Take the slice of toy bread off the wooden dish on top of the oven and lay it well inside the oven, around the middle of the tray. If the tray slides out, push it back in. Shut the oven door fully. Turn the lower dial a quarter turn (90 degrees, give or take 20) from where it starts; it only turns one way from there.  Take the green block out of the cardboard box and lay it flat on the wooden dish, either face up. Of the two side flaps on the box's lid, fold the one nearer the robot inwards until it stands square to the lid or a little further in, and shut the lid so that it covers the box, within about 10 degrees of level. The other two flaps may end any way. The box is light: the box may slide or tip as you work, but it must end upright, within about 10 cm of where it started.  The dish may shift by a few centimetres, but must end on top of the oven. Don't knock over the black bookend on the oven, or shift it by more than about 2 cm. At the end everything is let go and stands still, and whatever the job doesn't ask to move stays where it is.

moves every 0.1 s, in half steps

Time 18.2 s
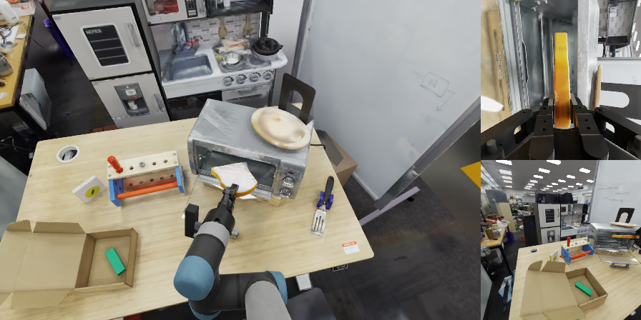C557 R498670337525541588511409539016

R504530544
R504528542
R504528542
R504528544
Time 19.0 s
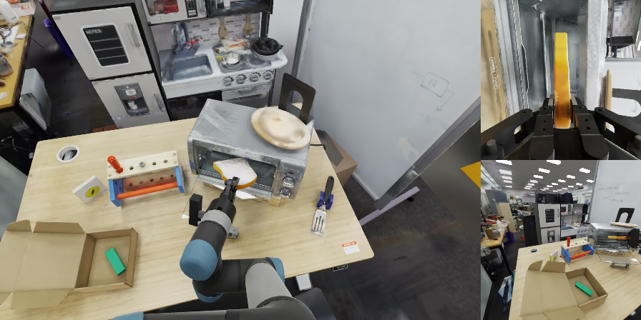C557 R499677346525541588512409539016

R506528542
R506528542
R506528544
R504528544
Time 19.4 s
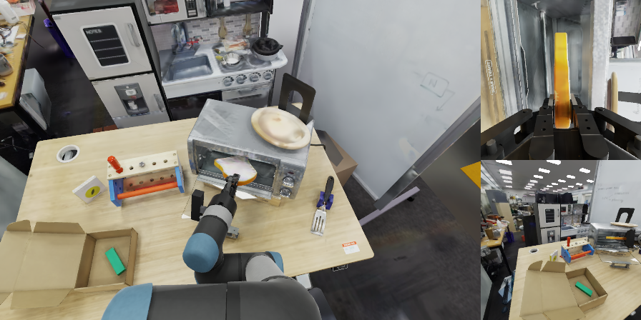C557 R499680351525541588512409539016

R504528544
R504530544
R504530544
R506528542
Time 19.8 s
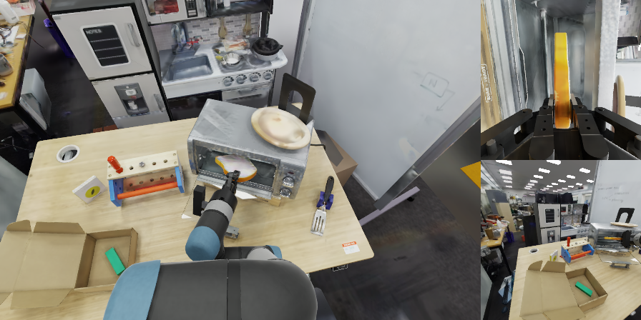C557 R500683356525541588512409539016

R506528542
R506528542
R504530544
R504530542
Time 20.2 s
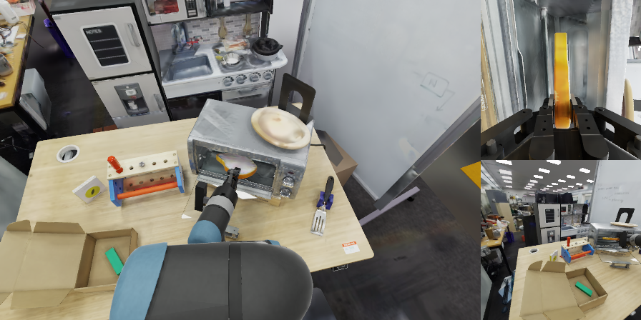C557 R500686361525541588512409539016

R504530542
R506528542
R506528542
R508528543
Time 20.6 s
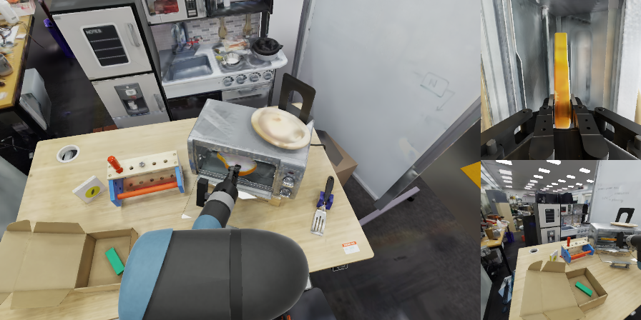C557 R500689365525541588512409539016

R508528543
R510528543
R510528543
R512526543
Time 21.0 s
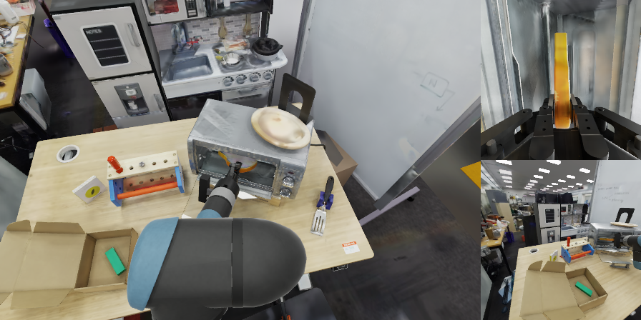C557 R501693370525541588512409539016

R512526543
R514524540
R513522536
R512520532
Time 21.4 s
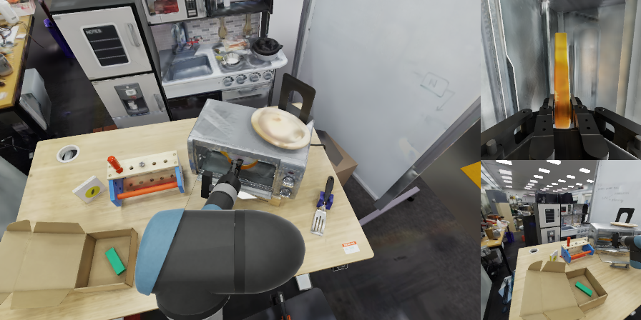C557 R502695375525541588512409539016

R508514523500500498517
R507512515500500498517
R503510508500500498517
R503508504500500498517
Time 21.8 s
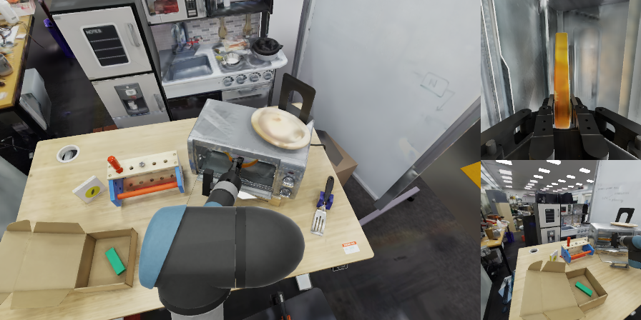C557 R503696377525540588512409539024

R501512494484500503515
R497514486473500507500
R495510474467500510500
R492504467467500510500
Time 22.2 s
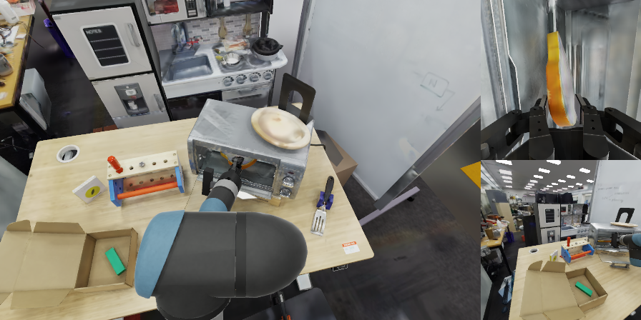C557 R502697375525548584513413547033

R491496461473500509500
R490488459481500506500
R490482459487500505500
R488478459491500504500
